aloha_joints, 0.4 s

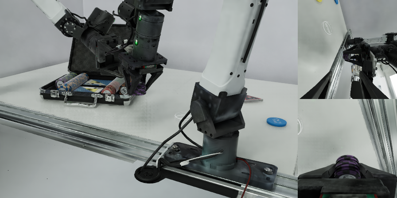R joints 63 78 51 -47 -1 -3, 123 -154 102, 11 25 -96, -91 40 0, 39. L joints -51 115 67 15 57 -52, 188 -61 139, -38 -87 -31, -28 -21 94, 62. Camera -497 -514 318, 84 44 -32, 47 -88 1
[-0.897, 2.009, 1.176, 0.255, 0.999, -0.901, 0.65, 1.099, 1.353, 0.883, -0.823, -0.016, -0.055, 0.41]

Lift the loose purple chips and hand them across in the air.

[-0.977, 2.257, 1.074, 1.134, 1.024, -1.509, 0.66, 1.097, 1.319, 0.914, -0.817, -0.017, -0.043, 0.00]
